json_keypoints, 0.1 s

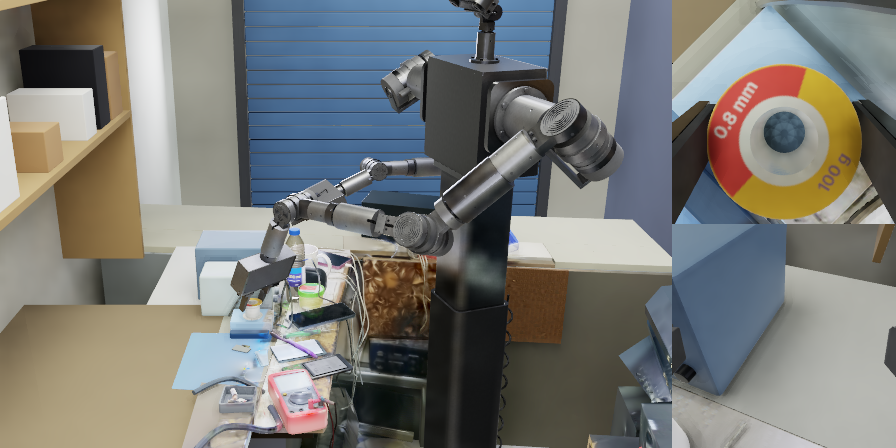R 369 -418 153, 93 1 -37, 2 -100 2, 80. L 576 -77 63, 19 -38 -91, -90 -43 -1, 50. Camera 990 1676 927, -32 -88 -34, -94 34 0
{"right": {"points": [257.7, -419.2, 197.0, 368.5, -368.5, 151.9, 370.2, -468.4, 154.4]}, "left": {"points": [552.7, -31.6, 171.5, 544.4, -92.0, 62.5, 607.2, -62.1, 63.3]}}

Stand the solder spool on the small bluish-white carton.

{"right": {"points": [258.6, -419.2, 198.8, 369.5, -368.5, 153.9, 371.1, -468.4, 156.3]}, "left": {"points": [552.9, -31.8, 170.8, 538.3, -94.9, 61.9, 611.8, -59.9, 62.2]}}
